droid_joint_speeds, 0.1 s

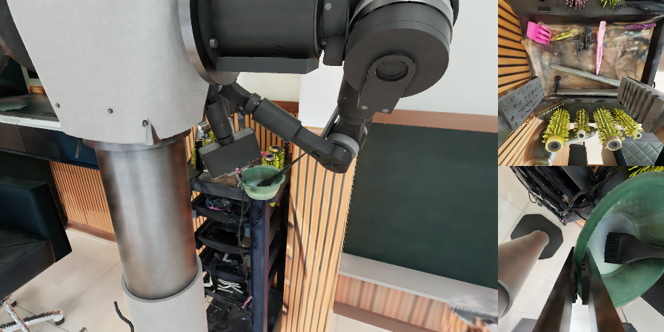R joints -49 98 15 -112 27 133 47, 248 -95 104, 27 -18 -95, 61 -72 32, 4. L joints -139 -99 147 -77 -41 103 25, 560 65 158, 1 -14 -99, -100 -1 0, 80. Camera -393 -384 462, 85 35 -40, 38 -92 -1

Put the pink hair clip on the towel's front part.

[0.00, 0.00, 0.00, 0.00, 0.00, 0.00, 0.00, 1.00, 0.63, -0.08, 0.65, 0.00, 0.45, -0.55, -0.31, 0.00]
